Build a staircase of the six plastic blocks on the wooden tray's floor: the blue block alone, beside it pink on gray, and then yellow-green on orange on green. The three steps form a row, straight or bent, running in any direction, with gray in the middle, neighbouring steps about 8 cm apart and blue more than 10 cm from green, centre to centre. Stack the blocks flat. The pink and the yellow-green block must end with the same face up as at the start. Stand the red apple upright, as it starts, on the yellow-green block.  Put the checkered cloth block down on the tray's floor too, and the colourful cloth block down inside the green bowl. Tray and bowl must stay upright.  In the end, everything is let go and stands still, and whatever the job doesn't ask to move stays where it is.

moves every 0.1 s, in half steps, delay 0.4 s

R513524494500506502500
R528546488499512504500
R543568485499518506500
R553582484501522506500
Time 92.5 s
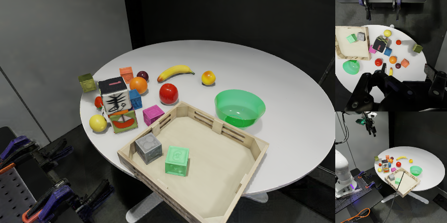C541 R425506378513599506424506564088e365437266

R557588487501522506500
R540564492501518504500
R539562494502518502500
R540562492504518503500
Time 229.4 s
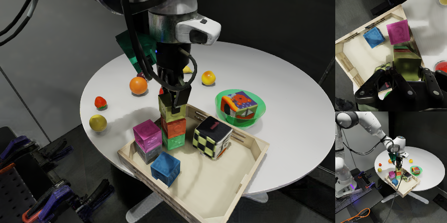C541 R499579343498600499462501592048e416444299

R502504502
hold
hold
hold
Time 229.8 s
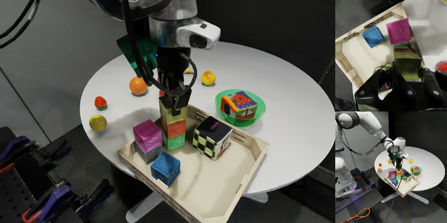C541 R500581344499600499462500593048e417445300

hold
hold
R498498500500500500531
R498498500500500500531
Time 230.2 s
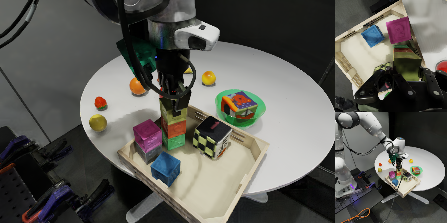C541 R500581344500600500462500593048e417445300

R498498500500500500531
R498498500500500500524
R498498500500500500515
R498498500500500500506
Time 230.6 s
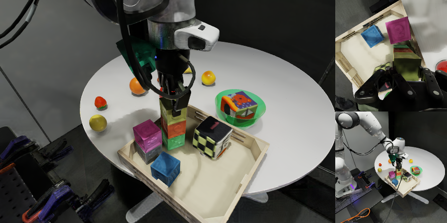C541 R500581344500600500463500593052e417445300

hold
hold
hold
hold
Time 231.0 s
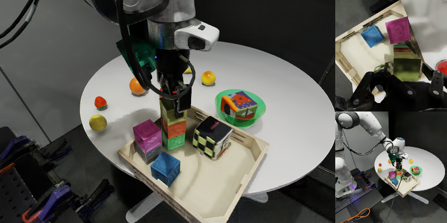C541 R500581344500600500463500593080e416444299

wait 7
R500476500
R500450500
R500412510
R495384517
R493402545497496504508
R491432569497494504508
R493466582497494506507
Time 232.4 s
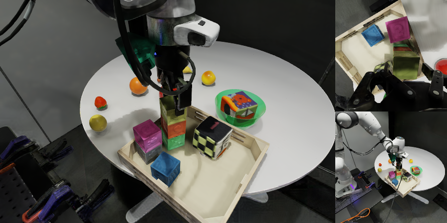C541 R500578344501600501463500593079e415443299

R496502588497494506500
R502524589495494505500
R506538590495494505500
R510550591495494505500
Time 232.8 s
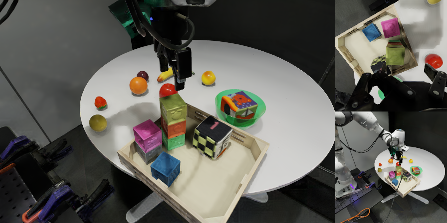C541 R499564351502600502461499592088e409440297

R514554591495494505500
R516556590495494503500
R518560588495494503500
R521564586494494501500
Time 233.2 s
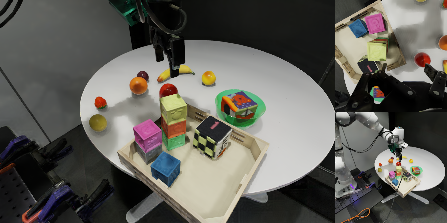C541 R496565364502600502459499591088e411442301

R523566587494494499500
R523568581494494499500
R523566571496494499500
R525560559496494497500
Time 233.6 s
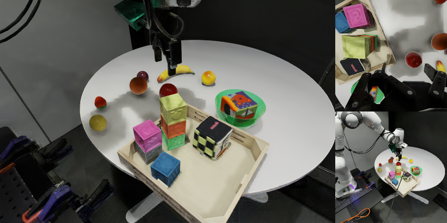C541 R495571377500600502456498590088e416447308

R527552549
R527540537
R524536530
R522532524
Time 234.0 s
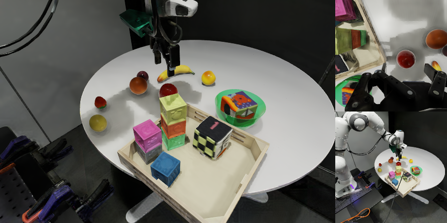C541 R494579388499600501454498589088e421453315

R521532520
R521530518
R520530515
R520530515
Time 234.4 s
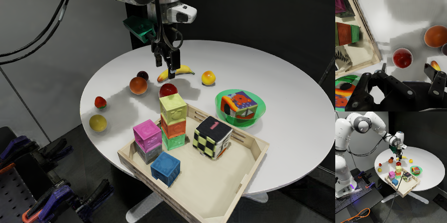C541 R495584393499600501453498588088e424457319

R520528515
R518524511
R519520509
R519516507
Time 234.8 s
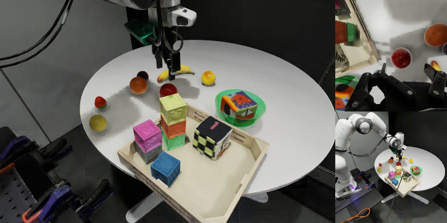C541 R495587394499600501453498588088e425459320

R519514505
R519512505
R517514505
R515512505
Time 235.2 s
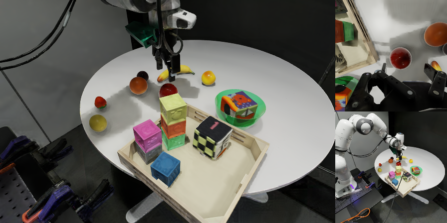C541 R495588395499600501453498588088e426460321

R510510504
R506506501
hold
hold
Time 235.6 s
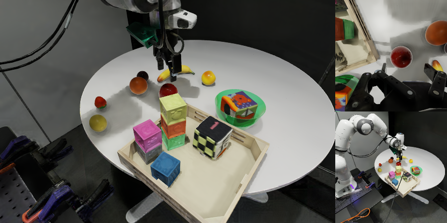C541 R496589396500600500453500588088e426461322

R498496498
R498496498
R497496495
R496496497
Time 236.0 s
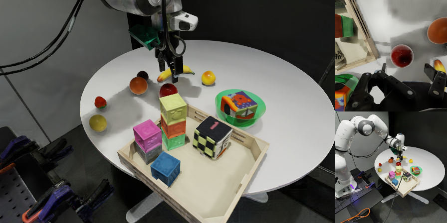C541 R498591396500600500453500588088e427463323

R496496497
R496496497
R496496497
R497498495
R497498495
R497498495
R497498495
R496498497
R496498497
R497498495
R497498495
R497500495
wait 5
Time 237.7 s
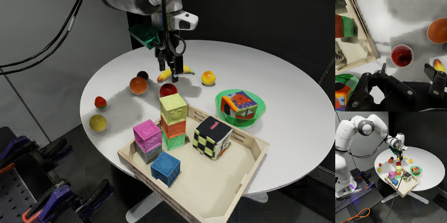C541 R497590396500600500453500588088e427463322

R498522500
R494546499
R496564501
R501572506
R508572511
R512562516
R516552517505498497500
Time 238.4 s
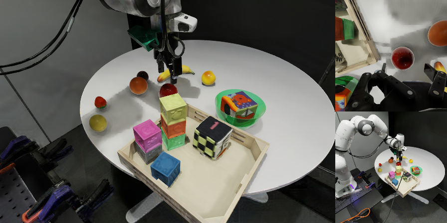C541 R496592395499600499453501588088e427463323

R518542517505498497500
R519536519505500495500
R519534519505500495500
R521536520505500495500
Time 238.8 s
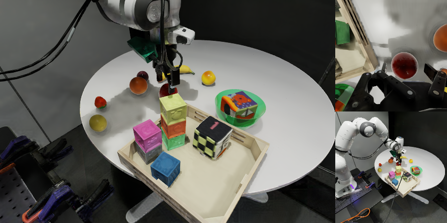C541 R494600394498600498452501588088e429466324

R521536520505500495500
R521534520505500495500
R521528520505500495500
R521522518505500495500
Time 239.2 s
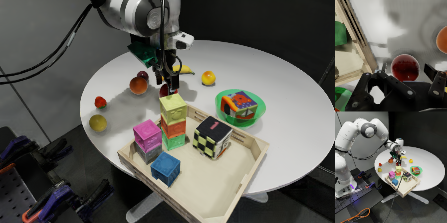C541 R494604393498600498452501588088e430468325

R521518518503500494500
R521516518503500494500
R521516518503500494500
R521516518
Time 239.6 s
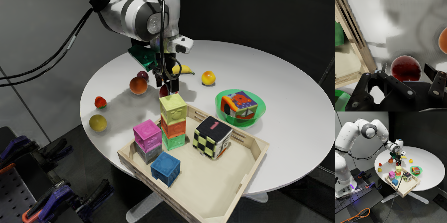C541 R494606393498600498452500588088e431469326

R518516515
R515514510
R509508506
R506502503
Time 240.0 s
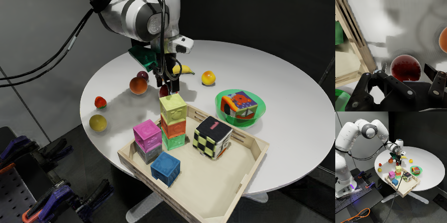C541 R495606394498600499452500588088e431469326

hold
R498494500
R496496497
R497496495
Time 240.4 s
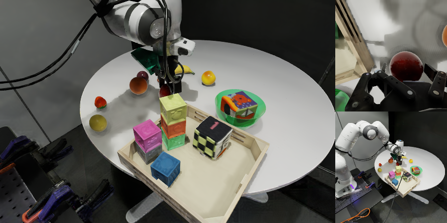C541 R497609396500600500452500588088e432472327

R497496495
R497496495
R497496495
R497496495
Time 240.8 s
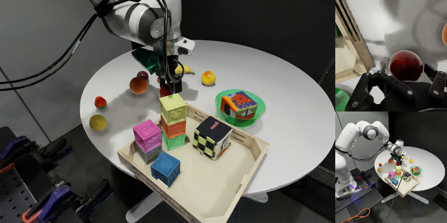C541 R497608396500600500452500588088e432472328

R497496495
R496496497
R496496497
R494498497
R495498495
R495498495
R496498497
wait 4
R500502500500500502460
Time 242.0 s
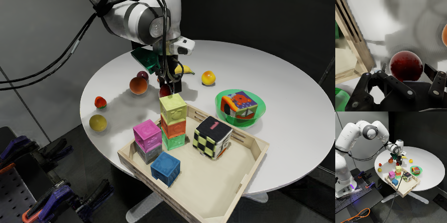C541 R497608396500600500452500588088e432471327

R500502500500500502460
R500502500500500502460
R500502500500500502460
R500502500500500502460
R500502500500500502460
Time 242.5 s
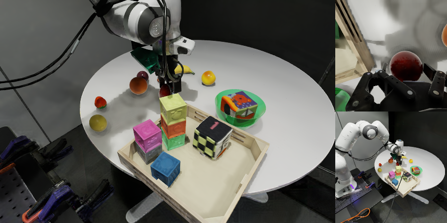C541 R497608396500600500452500588080e432471327

R500502500500500502460
hold
hold
hold
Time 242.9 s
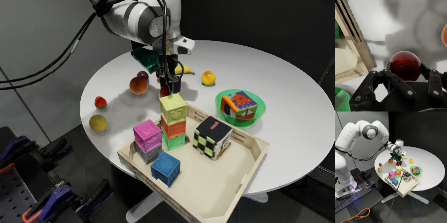C541 R497608396500600500452501588070e432471327

hold
R500476502
R499450504
R502410490
R502376476
